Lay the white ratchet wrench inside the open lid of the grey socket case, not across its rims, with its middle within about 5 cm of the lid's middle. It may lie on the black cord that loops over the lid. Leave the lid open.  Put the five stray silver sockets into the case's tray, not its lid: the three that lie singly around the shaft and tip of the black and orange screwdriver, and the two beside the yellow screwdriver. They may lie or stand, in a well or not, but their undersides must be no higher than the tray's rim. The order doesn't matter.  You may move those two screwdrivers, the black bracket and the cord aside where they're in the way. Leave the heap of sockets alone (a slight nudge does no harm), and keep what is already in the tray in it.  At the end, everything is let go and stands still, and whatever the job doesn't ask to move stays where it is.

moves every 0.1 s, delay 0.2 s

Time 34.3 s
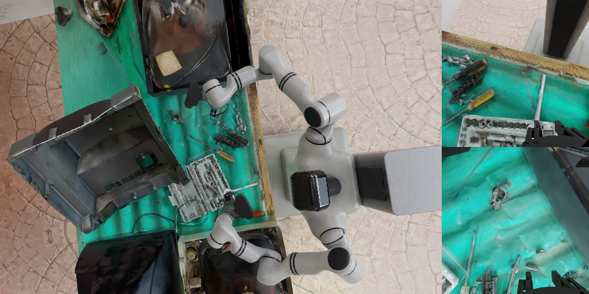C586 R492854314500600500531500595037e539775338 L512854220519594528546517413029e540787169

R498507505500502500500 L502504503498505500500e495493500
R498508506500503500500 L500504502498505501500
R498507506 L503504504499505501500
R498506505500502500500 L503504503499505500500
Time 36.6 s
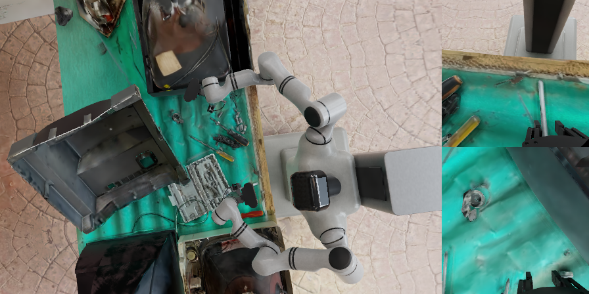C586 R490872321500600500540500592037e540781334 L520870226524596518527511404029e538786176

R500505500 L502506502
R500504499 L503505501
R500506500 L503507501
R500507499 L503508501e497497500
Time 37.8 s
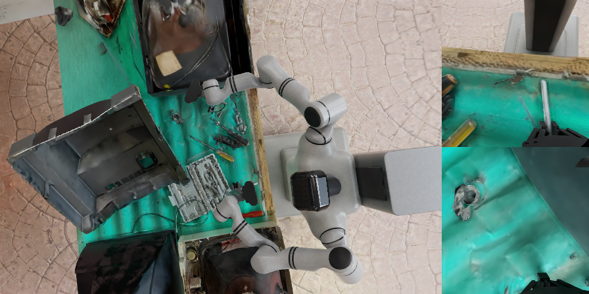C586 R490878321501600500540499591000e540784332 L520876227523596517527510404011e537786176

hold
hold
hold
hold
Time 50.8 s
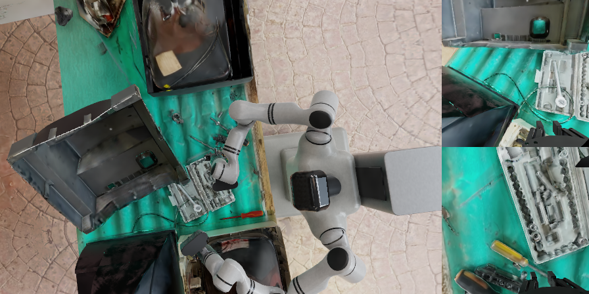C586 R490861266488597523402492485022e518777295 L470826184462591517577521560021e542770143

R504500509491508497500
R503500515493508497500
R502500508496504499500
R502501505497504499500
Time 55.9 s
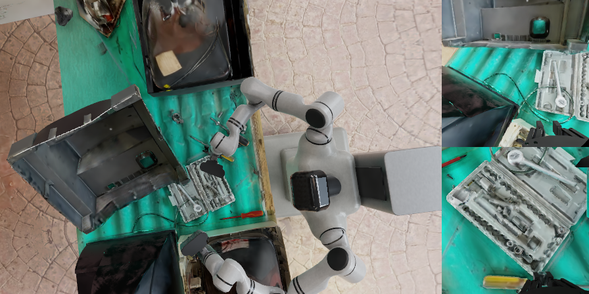C586 R487866265486599492408490537013e529786314 L470826184462591517577521560021e542770143

R491510476496508505490
R496518484498504503490
R499512494499502501514
R500503497499500500508
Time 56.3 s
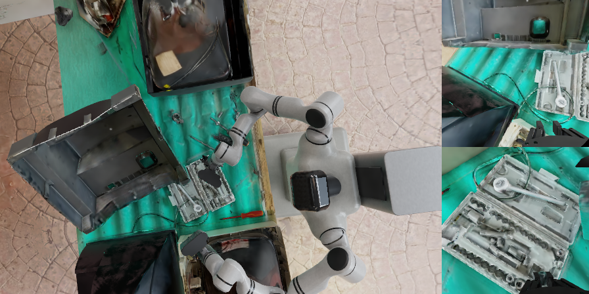C586 R482868253476596489416485553013e530790308 L470826184462591517577521560021e542770143

R500500500500500500505
hold
hold
hold
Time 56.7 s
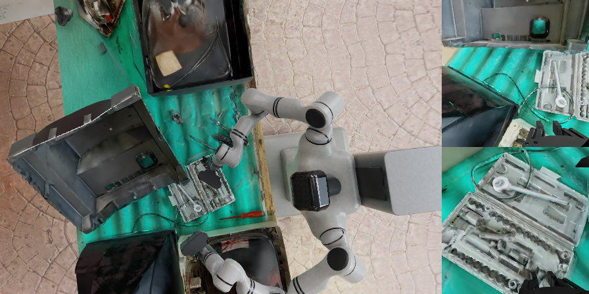C586 R482870252475596488417485553021e531791306 L470826184462591517577521560021e542770143

R503484504501499499514
R506468508502498497514
R509476515503497496509
R514492522504495494500e499495509
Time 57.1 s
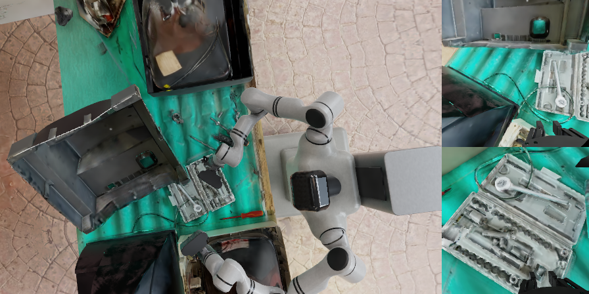C586 R483866253477597489416486552029e530790307 L470826184462591517577521560021e542770143

R517499525505495492500
R517499524505496493500
R515498522504496494500
R513499519503496494500
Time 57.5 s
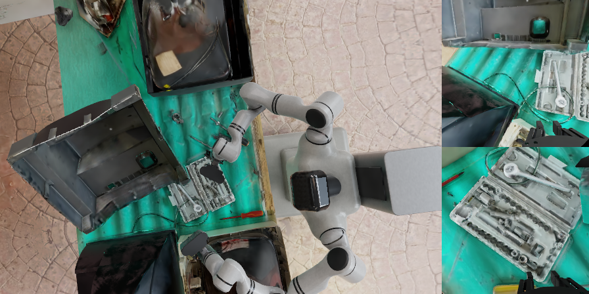C586 R488862260485599493412491546034e528787310 L470826184462591517577521560021e542770143

R510499515503497495500
R505499509501499497500
R504499507501499498500
R505500508502499498500
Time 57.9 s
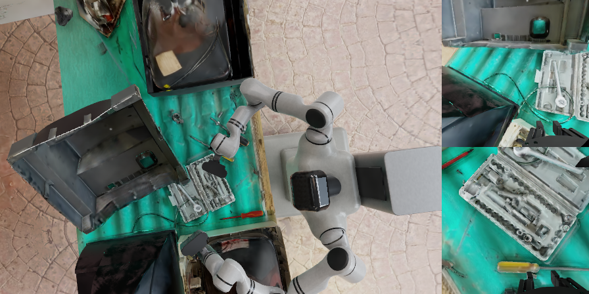C586 R494861268494600497409496540034e528785313 L470826184462591517577521560021e542770143

R506500508502499498500
R505500507501498498500
R505500507501498498500
R505500507501499498500
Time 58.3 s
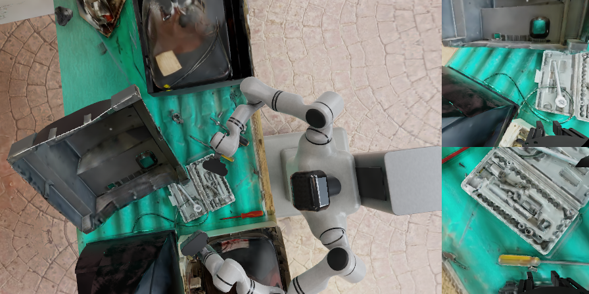C586 R496861270497600499408497539034e528785314 L470826184462591517577521560021e542770143

R505500507501499498500
R503499505
R501499502
hold
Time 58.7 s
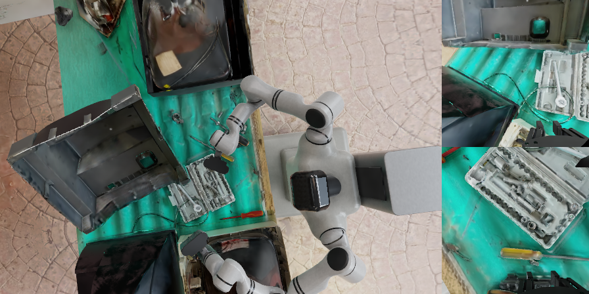C586 R498861273499600500407499537034e528785315 L470826184462591517577521560021e542770143

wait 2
R500514501
R500525501
R502520500
R501516498
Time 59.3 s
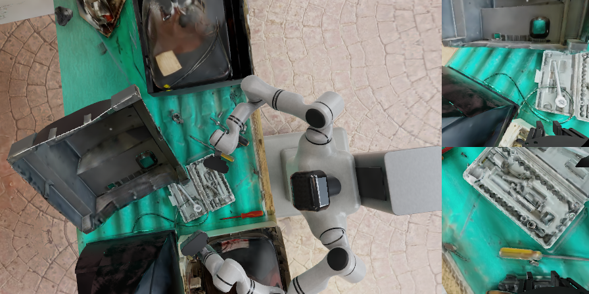C586 R498863273499600500407499537034e529785316 L470826184462591517577521560021e542770143

R500517499
R501514500
R501511499
R501511500
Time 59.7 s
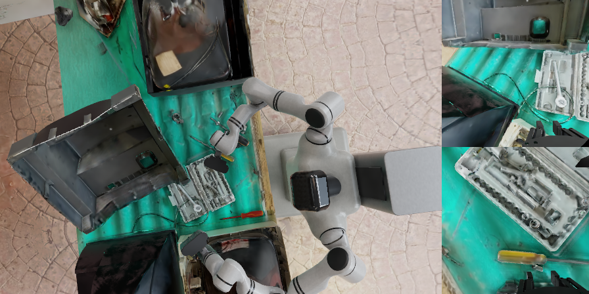C586 R498871273500600500407500537034e531788315 L470826184462591517577521560021e542770143

R501510500
R501506500
R501506499
R500507500
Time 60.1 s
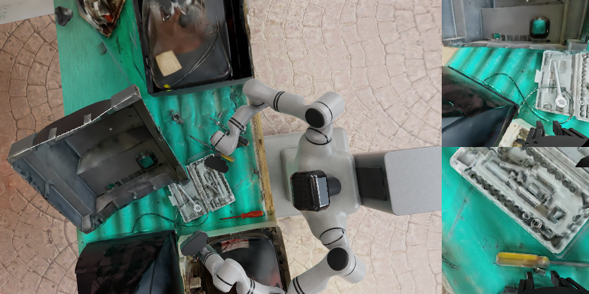C586 R498875273500600500407500537034e532789314 L470826184462591517577521560021e542770143

R500508500
R500508500
R501506499
R501503499
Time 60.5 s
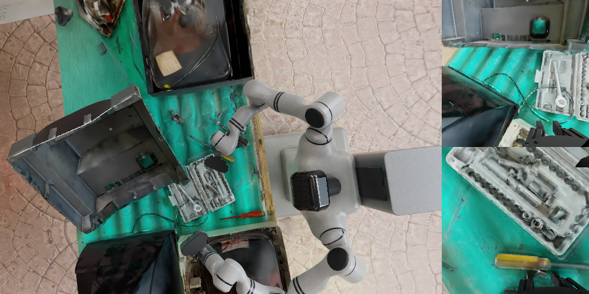C586 R498877273500600500407500537034e532790313 L470826184462591517577521560021e542770143

hold
R501501500501500500466
R501501500501500500466
R500501500500500500480
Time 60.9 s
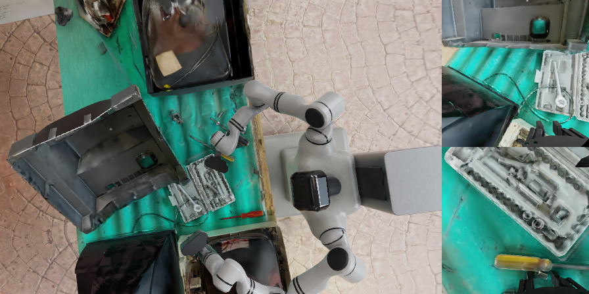C586 R498878273500600500407500537028e532790313 L470826184462591517577521560021e542770143

R500501500500500500480
R500501500500500500480
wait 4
R500483499
R500465499499501501490
R498466487498503504490
R499477478498504505490
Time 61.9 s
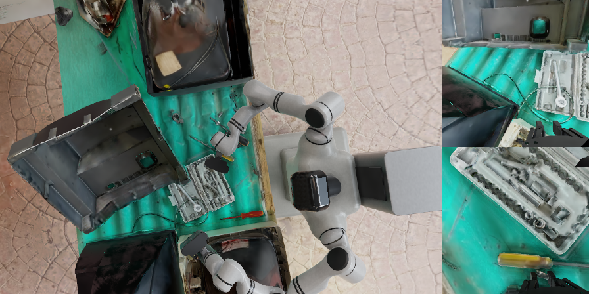C586 R499874273500600500407500537021e532790313 L470826184462591517577521560021e542770143

R500488468497503505490
R500496467497503504490
R501499466498502504490
R501499466498502504490
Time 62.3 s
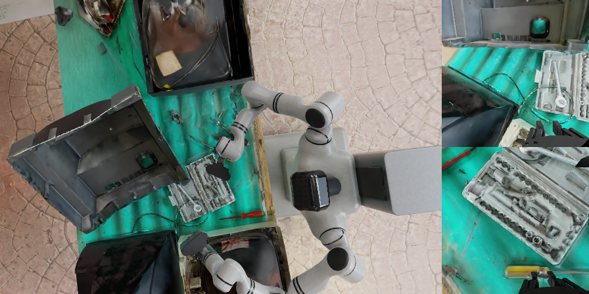C586 R498866263493600496410495543021e530789311 L470826184462591517577521560021e542770143

R501500465497502504490
R501500466497503504490
R501499466498503504490
R501499466498502504490
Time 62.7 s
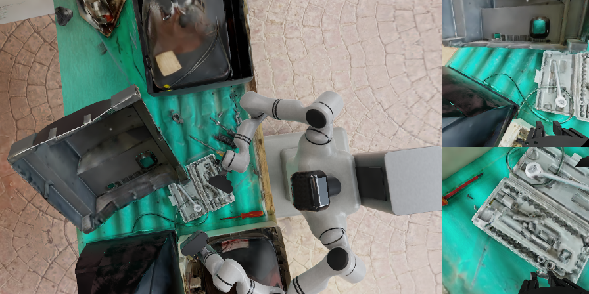C586 R498866251488599494412492547021e530791304 L470826184462591517577521560021e542770143

R501499465497502504490
R501500465497502504490
R502500466498502504490e494493479
R502500466498503504490e492490479
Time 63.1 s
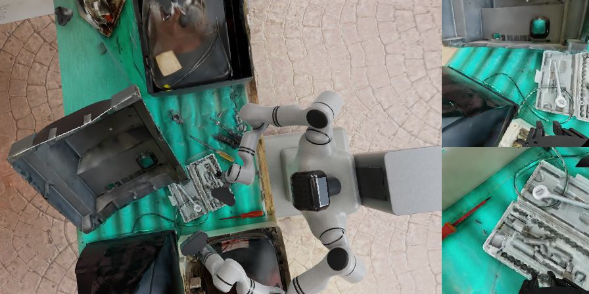C586 R498866236481598491415489552021e530792293 L470826184462591517577521560021e542770143

R500507474498501503490
R501515482498500502490
R501511492
R501503496500500501514e494493499
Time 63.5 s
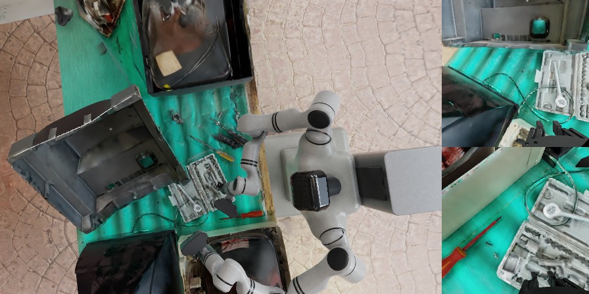C586 R498868224476596489418486555021e528790286 L470826184462591517577521560021e542770143

R500500499500500501508e492492500
R498499500500500500505
hold
hold
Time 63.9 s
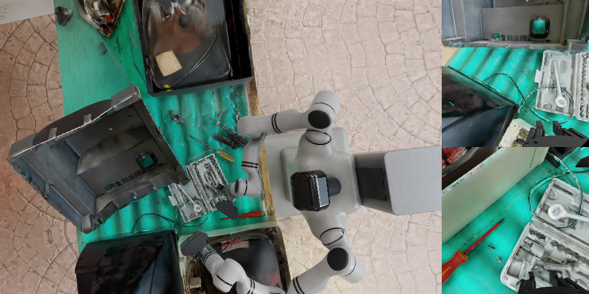C586 R499870223475596488418486556029e528790285 L470826184462591517577521560021e542770143

hold
R500483500500500500512
R500466500500500500512
R498476500500500501508
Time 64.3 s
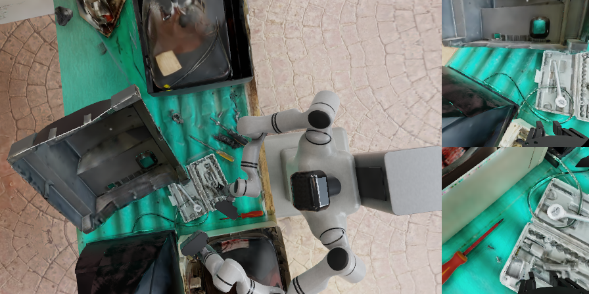C586 R499869223476596488418486556031e527789285 L470826184462591517577521560021e542770143

R498494502e494493501
Re496495501
hold
hold
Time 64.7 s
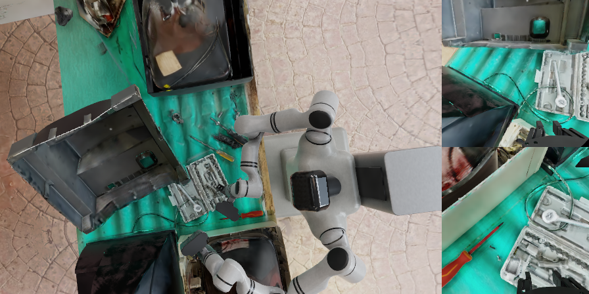C586 R499862223475596488418486556040e525786285 L470826184462591517577521560021e542770143

hold
R496500509499505498500e499500506
R486503533498520494500e499501522
R476506568497539489500e501503542
R474508600497553486500e507504560
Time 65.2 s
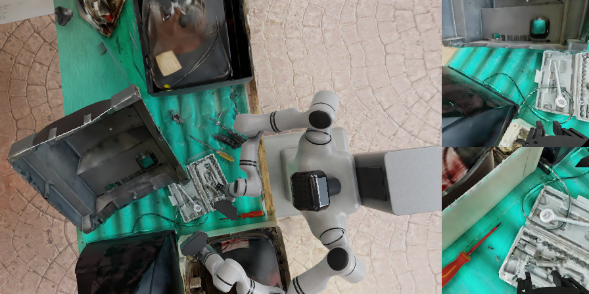C586 R498861224476596488419487558040e524786286 L470826184462591517577521560021e542770143

R481508622497560485500e516503571
R494506632498562487500e526499575
R508501631500560489500e533495570
R519496617501552491500e536491559
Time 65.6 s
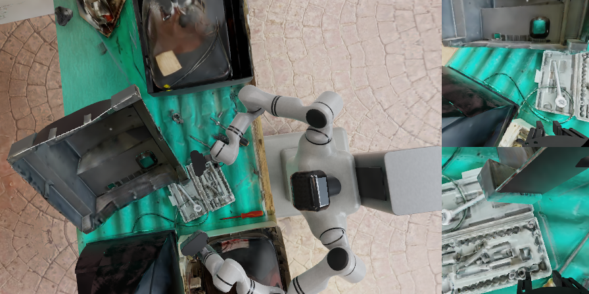C586 R489864266490599495489504599040e529787311 L470826184462591517577521560021e542770143

R522493592502540494500e532490544
R517494556502524496500e521492526
R508498521501509498500e508496510
R502500504
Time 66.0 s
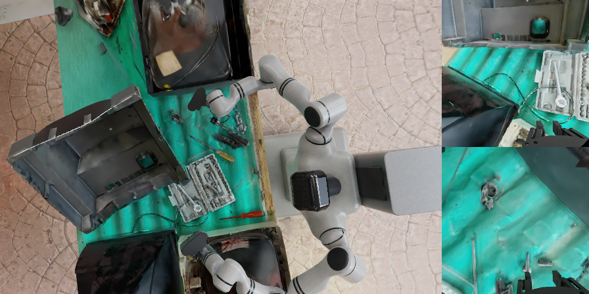C586 R495862309500600500554500584040e541784332 L470826184462591517577521560021e542770143

hold
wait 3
R501514500
R500524500
R502519499
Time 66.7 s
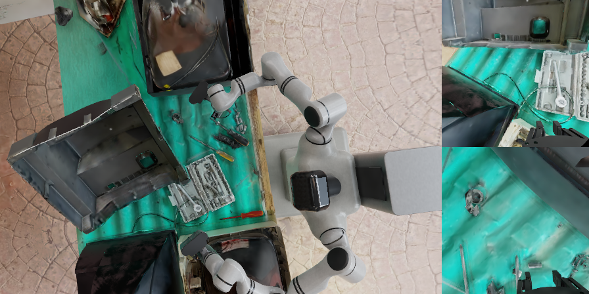C586 R496862312501600500558499581040e542783334 L470826184462591517577521560021e542770143

R500515499
R500516500
R501512499
R501509499
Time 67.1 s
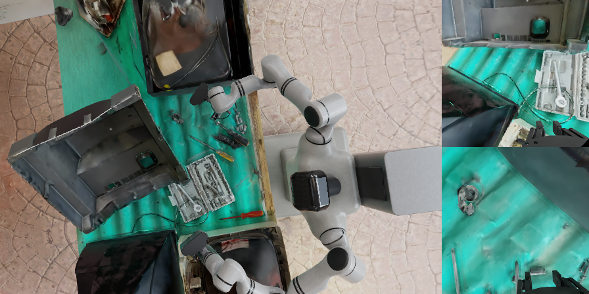C586 R496870312501600500558499581040e544786333 L470826184462591517577521560021e542770143

R500510499
R500509500
R500505499
R500505499
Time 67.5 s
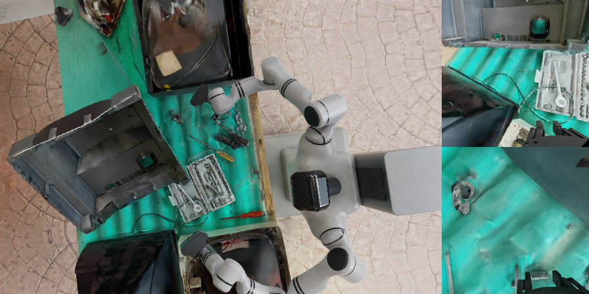C586 R496874312501600500559499581040e544787331 L470826184462591517577521560021e542770143

R500507499
R501508500
R501507499
R501505499500500500460
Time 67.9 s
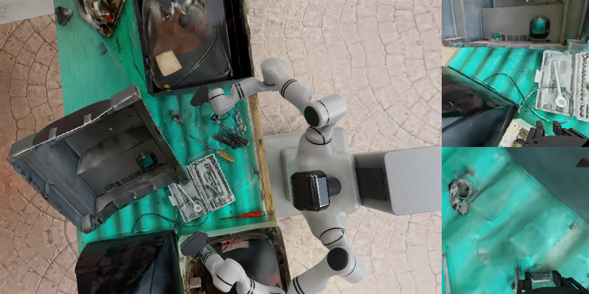C586 R496876312501600500559499581040e544788331 L470826184462591517577521560021e542770143

R500502499499500500460
R500501500500500500473
R500501500500500500473
R500501500500500500473
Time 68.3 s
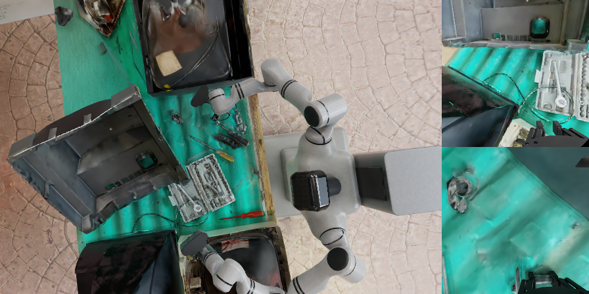C586 R496878312501600500558500581028e544789331 L470826184462591517577521560021e542770143

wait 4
R500484500500498501490
R500467499500496502490
R497468491500491503490
R496477482501487504490
R494488472500487504490
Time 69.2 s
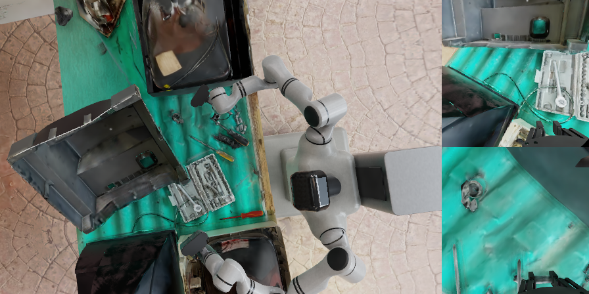C586 R496870311499600500554501584028e544787332 L470826184462591517577521560021e542770143

R493496470500489504490
R493500468500490503490
R492500467500490503490
R492499466500490504490
